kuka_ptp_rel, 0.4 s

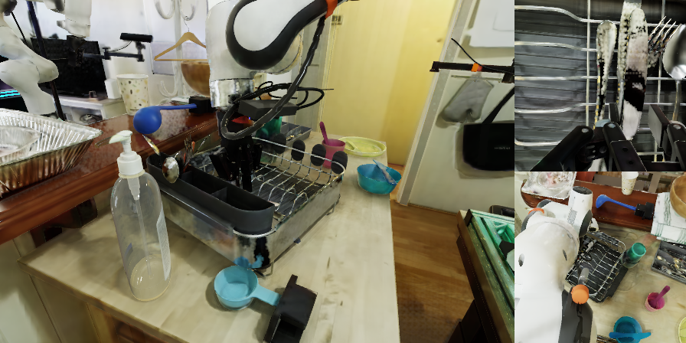R joints 7 32 6 -94 10 117 20, 617 179 96, -20 17 -97, 24 96 12, 30. Camera 391 614 380, 36 -82 -44, -91 -42 4

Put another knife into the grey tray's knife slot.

PTP_REL {A1 0.19, A2 0.50, A3 0.05, A4 -0.64, A5 -0.05, A6 1.22, A7 0.00}
GRIP(29.8)
